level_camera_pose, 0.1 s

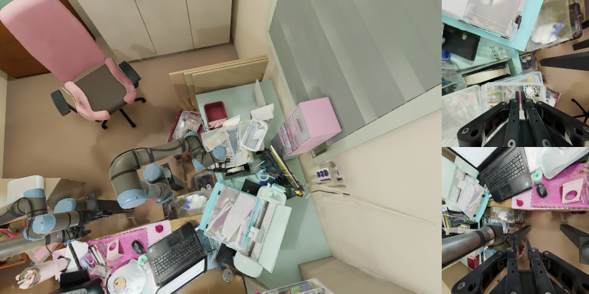R -604 1200 -41, 42 91 8, -86 42 -29, 22. L 3 1392 286, -1 100 0, -100 -1 2, 8. Camera 1547, 0 96 27, 100 -1 0
R349800240542591508414542471022 L501848321499600500400499502008

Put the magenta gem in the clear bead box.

L501855321499600501400499503002
